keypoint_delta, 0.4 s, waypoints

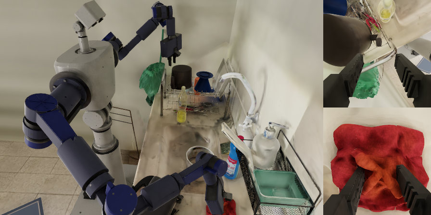R 248 822 475, 37 92 -8, -24 1 -97, 33. L 62 467 1155, 7 99 7, -61 10 -79, 36. Camera 857, 0 56 83, 100 0 0

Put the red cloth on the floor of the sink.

R495482501491501466507500530 L501503501493500497500500504
